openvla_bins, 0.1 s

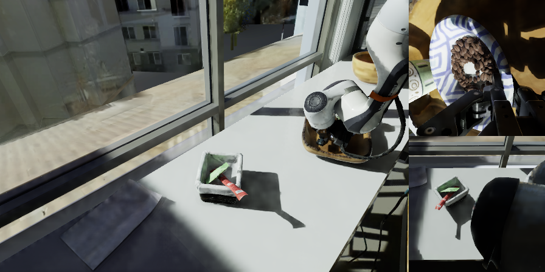R 530 5 1013, 53 32 78, -49 87 -2, 12. Camera 641, -5 -83 -56

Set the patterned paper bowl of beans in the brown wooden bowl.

128 128 129 128 128 128 67
